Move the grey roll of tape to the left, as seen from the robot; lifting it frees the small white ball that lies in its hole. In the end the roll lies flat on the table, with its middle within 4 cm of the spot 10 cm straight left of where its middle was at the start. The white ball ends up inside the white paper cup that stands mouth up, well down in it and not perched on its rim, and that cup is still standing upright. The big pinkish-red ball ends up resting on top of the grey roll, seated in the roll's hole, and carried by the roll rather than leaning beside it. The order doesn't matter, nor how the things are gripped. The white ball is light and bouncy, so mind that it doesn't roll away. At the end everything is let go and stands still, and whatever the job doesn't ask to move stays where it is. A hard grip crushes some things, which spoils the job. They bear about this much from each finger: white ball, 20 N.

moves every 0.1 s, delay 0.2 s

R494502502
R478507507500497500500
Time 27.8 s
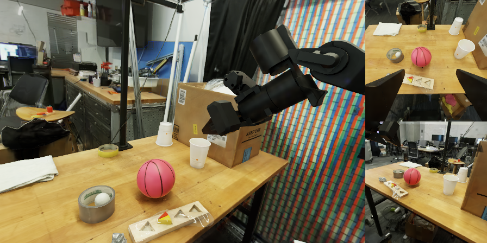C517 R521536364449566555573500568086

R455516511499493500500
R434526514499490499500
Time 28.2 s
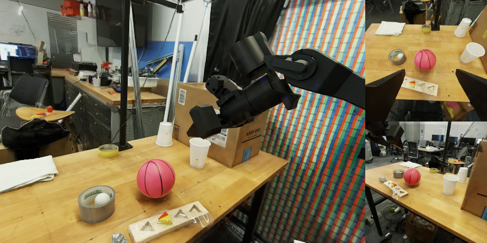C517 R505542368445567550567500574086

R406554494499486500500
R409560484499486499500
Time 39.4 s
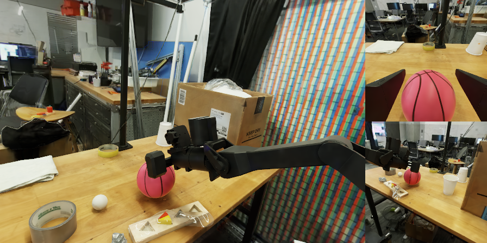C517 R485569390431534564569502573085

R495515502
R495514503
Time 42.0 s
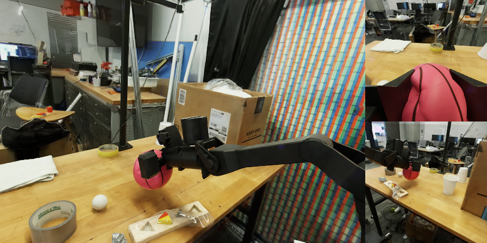C517 R477570389424535555559502581052

hold
hold
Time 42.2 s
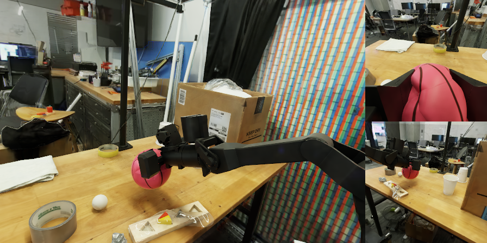C517 R477570389423535554558501582052

hold
hold
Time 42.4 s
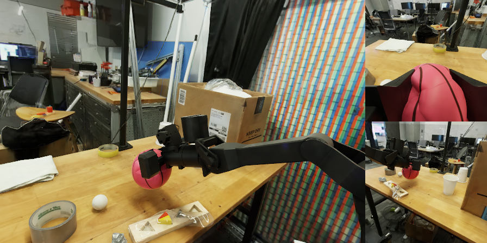C517 R477570389423535553558502582052

R492498497
R472495487500496500490
R447490472500491500490
R428487456500488500490
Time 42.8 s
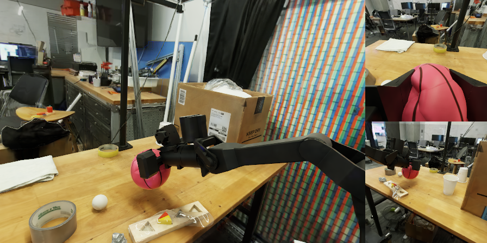C517 R472569387423535553557501582052

R420487442500487500490
R422489432500487500490
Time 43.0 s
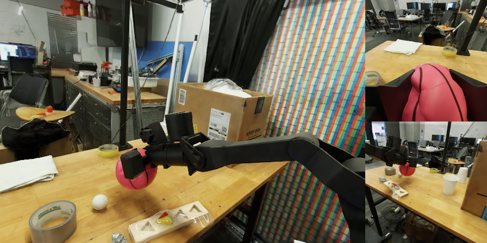C517 R458567378418535545549501587052

R432492430500487500490
R449492439500490501490
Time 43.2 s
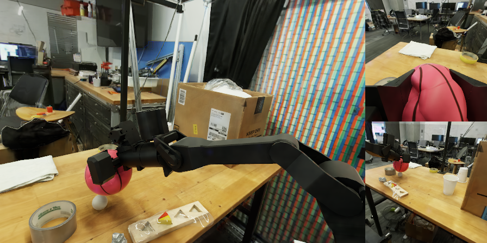C517 R445565368415535539543501591052

R469496460500494500490
R489499485
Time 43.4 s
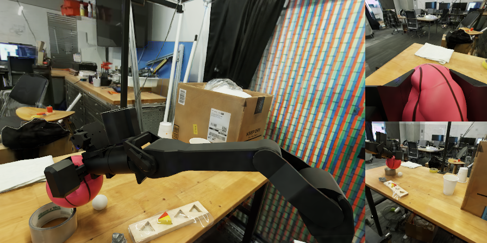C517 R429564351411535530532501595052

hold
hold
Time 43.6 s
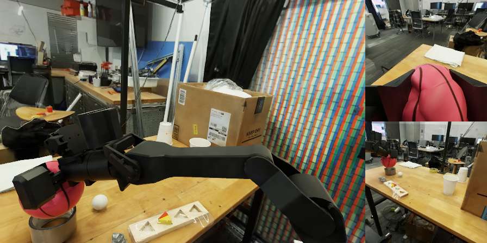C517 R426564347411535528531501595052

hold
hold
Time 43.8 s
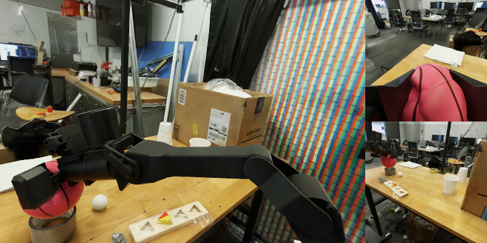C517 R427564347411536529531501595052

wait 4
R500506500
R500512500
R500516500
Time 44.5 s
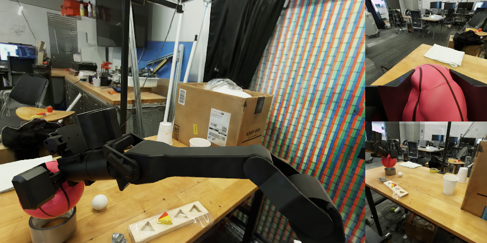C517 R427564347411535529531501595052

R500516500
R499510501
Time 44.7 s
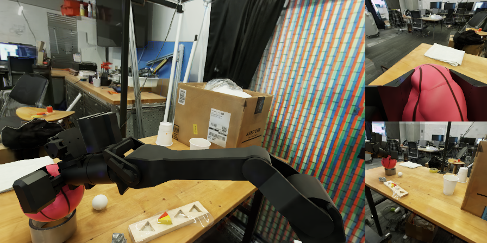C517 R427567347411535529531501595051

R499507500
R500503500500500500535
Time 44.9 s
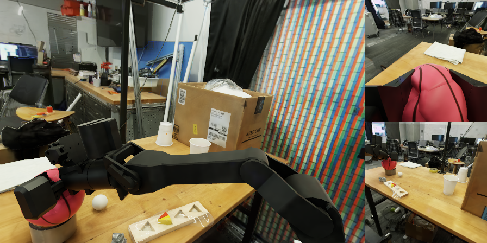C517 R427569347411535529531501595051

R500502500500500500535
R500503500500500500524
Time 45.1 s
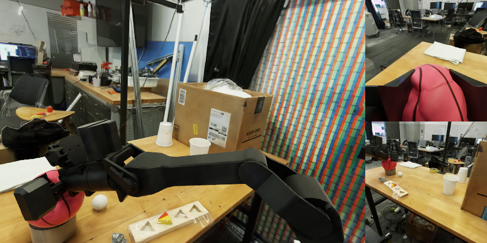C517 R426569347411535529531501595057

R500507500
R500505499
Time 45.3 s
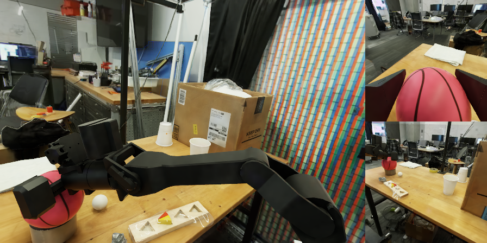C517 R426568347410534529531501595085

R500502501
R500502500
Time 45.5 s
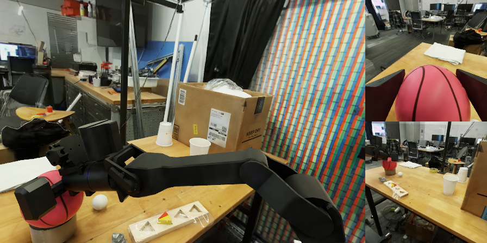C517 R427569347410534529531501595086

R501496500
R503488498
R513469496
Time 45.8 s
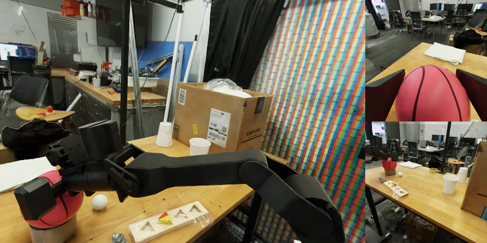C517 R427569347411534529531501595086

R522453493
R529452509499496494500
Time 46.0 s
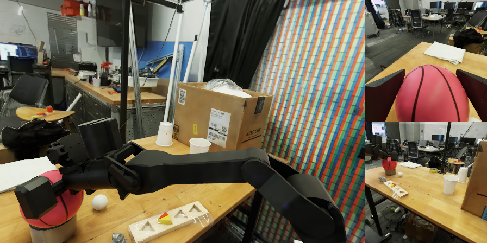C517 R428566346411536529531501595086

R531459526498492488500
R533464537498494490500
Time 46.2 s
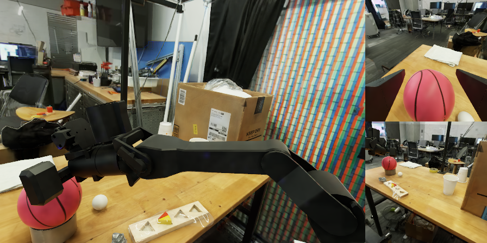C517 R432557346411536528530501595086

R532464536499498497500
R518477520
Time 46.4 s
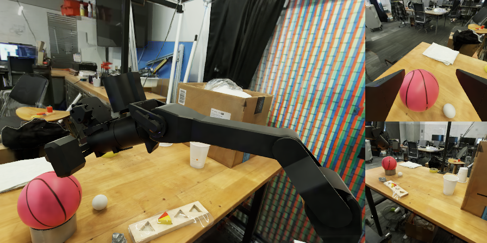C517 R441548355414546522525500597086

R506491506
R499499499
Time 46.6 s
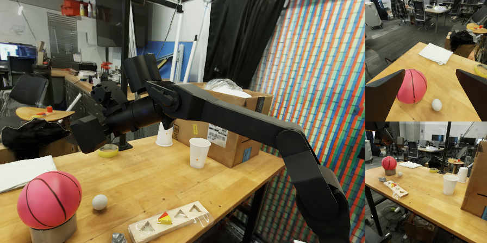C517 R444544359414546522525501597086

hold
R500498500
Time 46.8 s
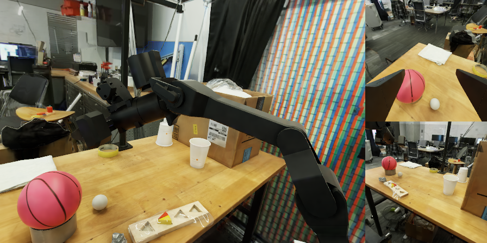C517 R445543360414546521525502597086

R500498500
R500498499
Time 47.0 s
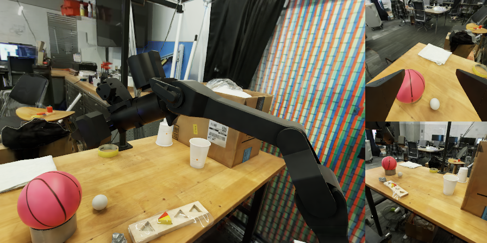C517 R445543360414546521525502597086

hold
hold
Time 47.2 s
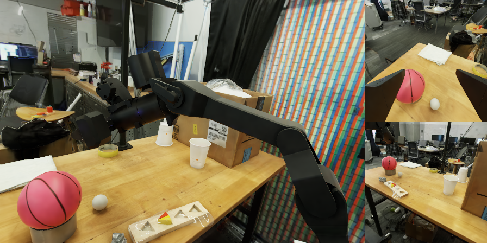C517 R445543360414546521525502597086

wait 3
R500515504500499497500
R501551512499496489500
R507593519498492481500
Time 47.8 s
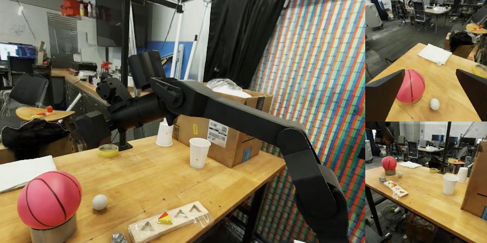C517 R445543360414546521525501597086

R516615519496490477500
R522608513494490480500
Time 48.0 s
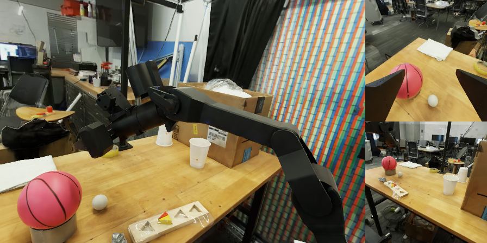C517 R445555362417553518521500598086

R518571506495493487500
R509529502498497495500
